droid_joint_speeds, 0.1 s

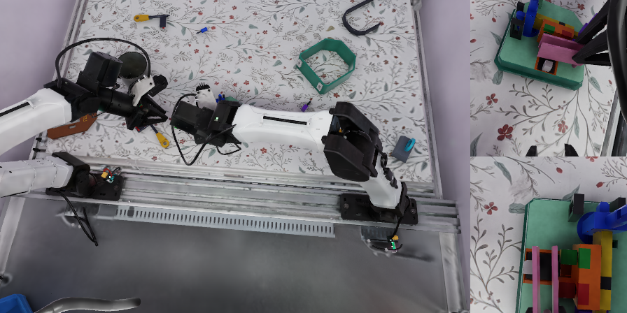R joints 76 128 102 -46 24 53, 188 71 63, 47 18 -86, 33 -94 -2, 15. L joints -24 66 32 -24 38 22, 188 198 100, 11 -73 -68, -87 -40 28, 18. Camera -154 -21 854, 31 2 -95, 8 -100 1

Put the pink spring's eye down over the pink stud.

[0.01, -0.02, -0.06, 0.07, 0.01, 0.01, 1.00, 0.00, 0.00, 0.00, 0.00, 0.00, 0.00, 0.81]
